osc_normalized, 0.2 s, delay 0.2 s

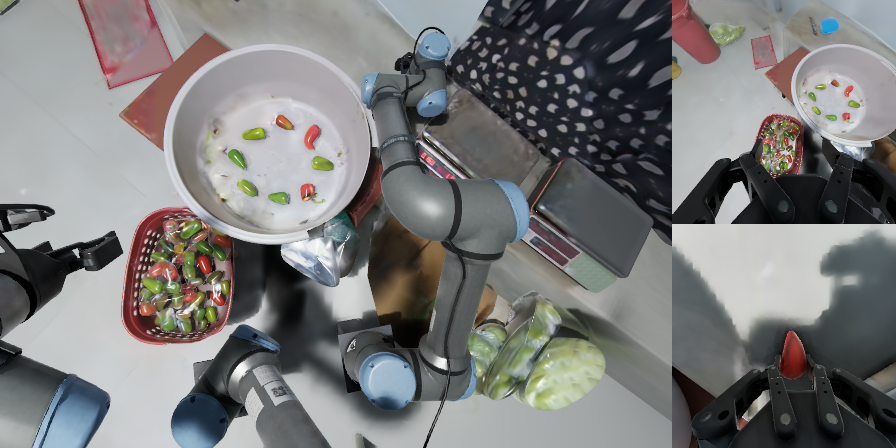R 769 -471 17, -1 1 -100, 2 -100 -1, 40. L 370 273 473, 48 4 -87, 2 -100 -4, 87. Camera 251 -68 987, 16 -11 -98, -17 -98 8

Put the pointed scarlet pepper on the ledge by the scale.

[0.000, 0.000, 0.000, 0.000, 0.000, 0.000, -0.20, 0.000, 0.000, 0.000, 0.000, 0.000, 0.000, -1.00]
